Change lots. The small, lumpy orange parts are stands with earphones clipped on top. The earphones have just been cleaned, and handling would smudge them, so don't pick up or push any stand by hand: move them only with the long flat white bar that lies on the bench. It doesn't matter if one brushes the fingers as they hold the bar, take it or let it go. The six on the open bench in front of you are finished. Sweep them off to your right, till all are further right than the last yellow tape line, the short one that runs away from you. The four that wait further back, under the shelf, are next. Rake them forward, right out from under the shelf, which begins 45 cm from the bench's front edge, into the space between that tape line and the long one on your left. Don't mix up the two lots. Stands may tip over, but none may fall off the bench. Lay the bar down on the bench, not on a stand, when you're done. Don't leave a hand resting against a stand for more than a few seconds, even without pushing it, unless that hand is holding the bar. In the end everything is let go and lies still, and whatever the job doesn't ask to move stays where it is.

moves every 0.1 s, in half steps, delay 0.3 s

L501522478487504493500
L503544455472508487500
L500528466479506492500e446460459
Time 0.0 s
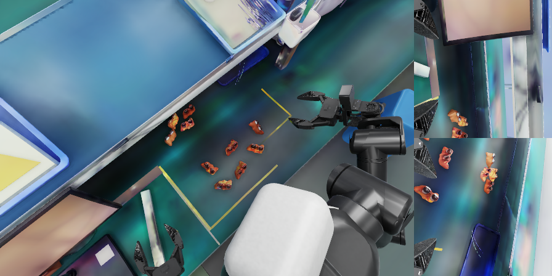C573 R578700341427557537544499590092e624682235 L450699233448526581584503554093e533646117

L499524467480506493500e430458454
L506542457472512487500
L502530467480508493500
L499526467480508493500e455470480
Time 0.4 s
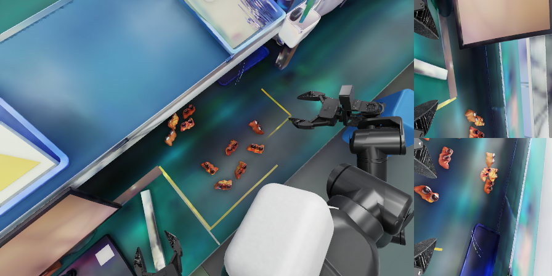C573 R578700341427557537544499590092e624682235 L450706226454542578587504550093e527641113

L504542454472508487500e443468476
L499526467479508495500
L498526469480508493500
L503542455472508487500
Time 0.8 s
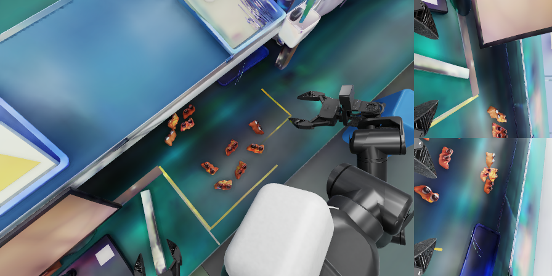C573 R578700341427557537544499590092e624682235 L451715217462559571590504544093e517635108

L498526469482506494500
L497524470482508494500
L501542454472510487500e439500493
L494524471482506494500e450498494
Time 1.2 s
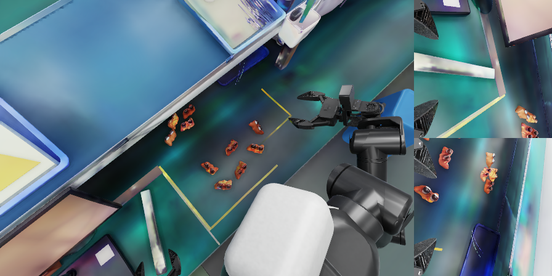C573 R578700341427557537544499590092e624682235 L451721210469571564592505539093e509633105

L492520477485506497500
L502530467480506490500
L496528468479506492500
L493514485490504497500
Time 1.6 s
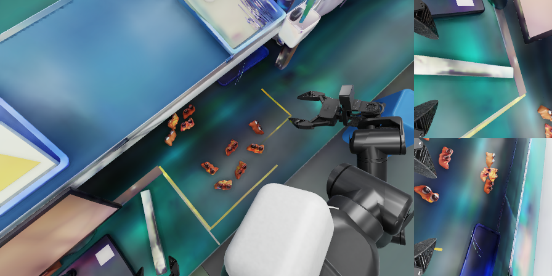C573 R578700341427557537544499590092e624682235 L452728203478581554594503534093e501633105

L494512488492504497500e468496499
L498516482491504496500e464496501
L495516479490504497500
L500514483491502496500
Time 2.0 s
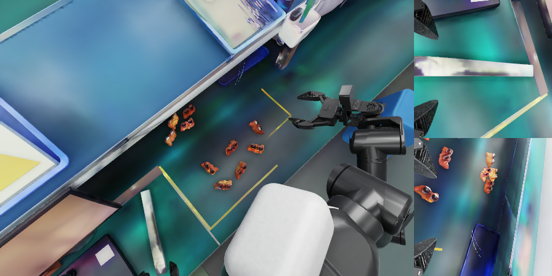C573 R578700341427557537544499590092e624682235 L452732199484587546595502530093e494635105

L497510488492502497500
L495510489494502498500
L495510489494502498500
L498510489492502497500e473496503
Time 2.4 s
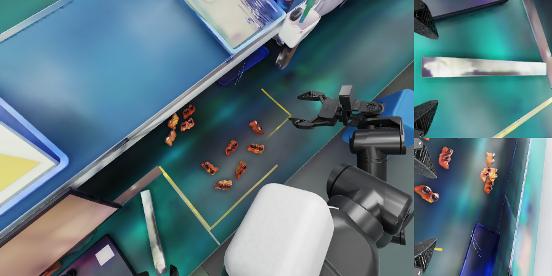C573 R578700341427557537544499590092e624682235 L452735195488591540596501528093e489635105

L497506493e476494502
L495502496
hold
hold
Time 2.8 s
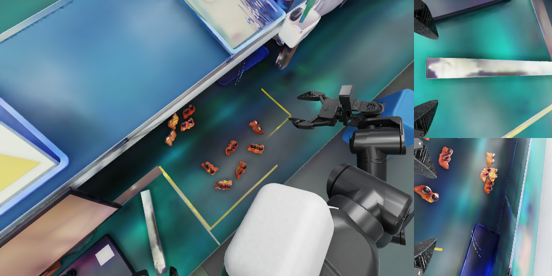C573 R578700341427557537544499590092e624682235 L452737194490592537596500527093e486636106

hold
L496528509499498502482
L493556520500498500482
L499568529501498498485
L498554520500498500493
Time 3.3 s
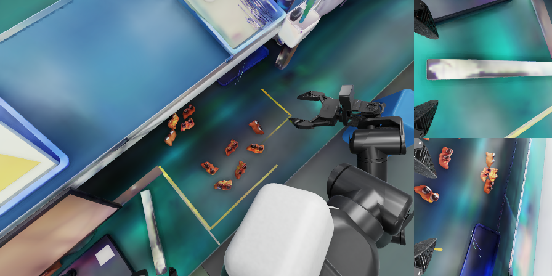C573 R578700341427557537544499590092e624682235 L451739194488593536596502528090e483637107

L501538516
L499518509500502500460
L499506504500502500460
L500500503500500500460
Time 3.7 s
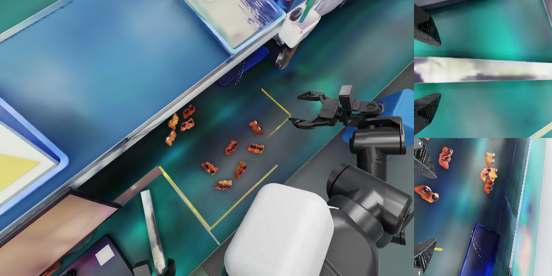C573 R578700341427557537544499590092e624682235 L450750198488593536596501529075e478644109

L500500500500500500460
L499500502500500500460
L500500500500500500460
L500500500500500500460
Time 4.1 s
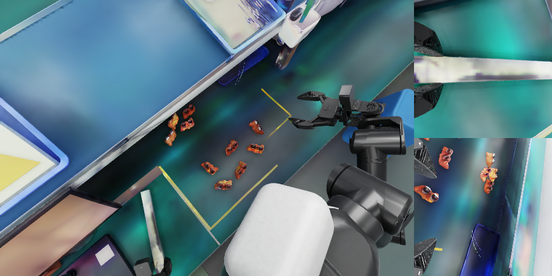C573 R578700341427557537544499590092e624682235 L450750198489593536596501528042e477645110

L500488500
L500478500
L498438520
L496404536
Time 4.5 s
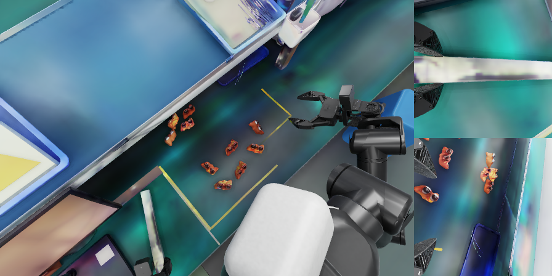C573 R578700341427557537544499590092e624682235 L450750198489593535596501528042e477645110

L485428538505500504490
L482472519505500506490
L497498500
L502498501
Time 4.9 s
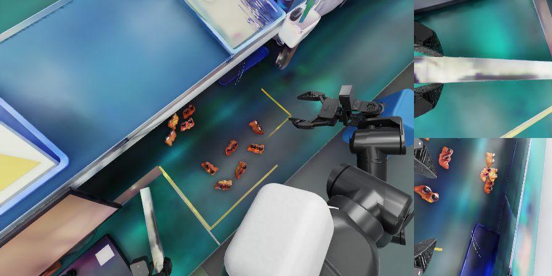C573 R578700341427557537544499590092e624682235 L450737203489593536596500528042e477646110

hold
hold
hold
hold
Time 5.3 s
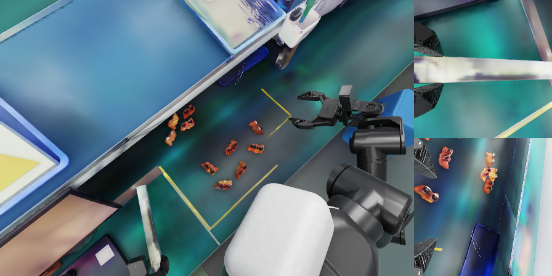C573 R578700341427557537544499590092e624682234 L450736203488593536596501528042e477647111

R490502493502496497500 L503498510499506502490
R482504484505492496500 L505496516499510504490
R477508481506490495500 L505496521499512504490
R480510480505490494500e532472483 L505496521499512504490
R478508479505488494500e542464486 L505496521498514506490
R480510476503488492500 L506496519498512506490e459490512
R478508479504490495500 L506496519499512504490e459488512
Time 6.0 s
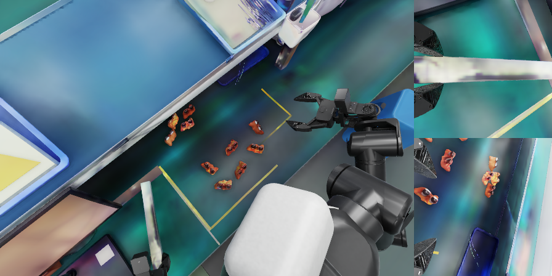C573 R574700338426557536539493592092e625680232 L451736206489592537598503521042e473647112

R477506481505490494500 L504498518499514504490
R478508479505490494500e536466494 L504498518498512506490
R478506479506488495500e544458494 L506494522500512507490
R480512476503488492500 L508494520499514504490
